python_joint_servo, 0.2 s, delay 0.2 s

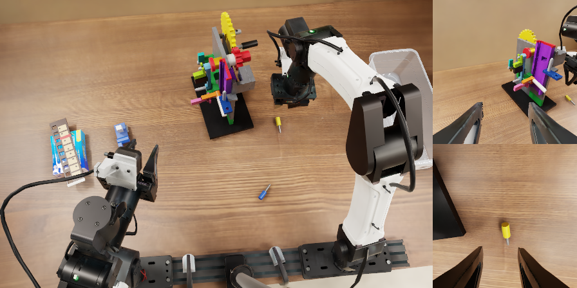R joints 11 117 91 -63 -6 13, 378 -152 80, 0 12 -99, -4 -99 -12, 34. L joints -19 9 18 -18 0 0, 217 172 246, 93 -33 -14, -33 -94 0, 44. Camera -41 47 891, 37 -2 -93, -8 -100 -1
right.servo_j([0.196, 2.038, 1.595, -1.102, -0.109, 0.234])
right.gripper.move(0.034)
left.servo_j([-0.340, 0.150, 0.322, -0.306, -0.003, 0.002])
left.gripper.move(0.044)

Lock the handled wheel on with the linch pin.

right.servo_j([0.239, 2.038, 1.526, -1.049, -0.020, 0.211])
